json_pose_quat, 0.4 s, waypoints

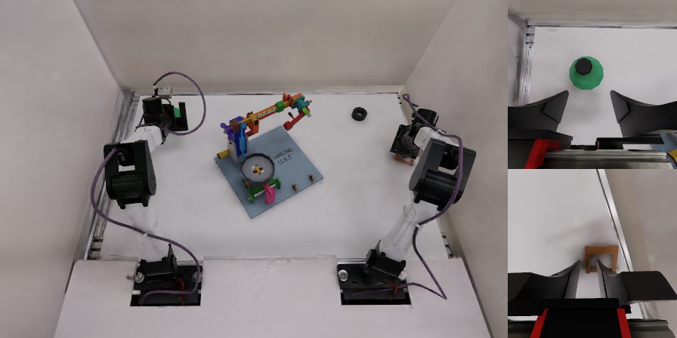R 432 -492 19, 47 -21 -86, -41 -91 0, 33. L 547 353 73, 82 2 -58, 3 -100 1, 92. Camera -169 41 950, 50 1 -87, -1 -100 -1
{"right": {"position": [0.432, -0.492, 0.019], "rotation": [0.056, 0.942, -0.202, 0.261], "gripper": 0.033}, "left": {"position": [0.547, 0.353, 0.073], "rotation": [0.004, -0.888, -0.013, -0.460], "gripper": 0.092}}

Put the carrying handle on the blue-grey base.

{"right": {"rotation": [0.055, 0.944, -0.200, 0.258], "gripper": 0.000}, "left": {"gripper": 0.093}}
